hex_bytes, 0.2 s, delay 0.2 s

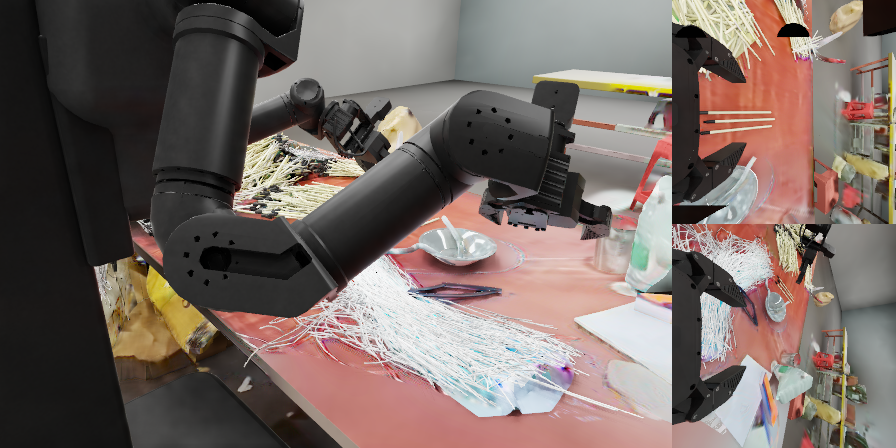R 301 297 687, 33 58 74, 91 3 -42, 108. L 148 412 1229, 48 78 41, 65 -1 -76, 108. Camera 528, 0 39 92, 100 0 0

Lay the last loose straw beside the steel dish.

done
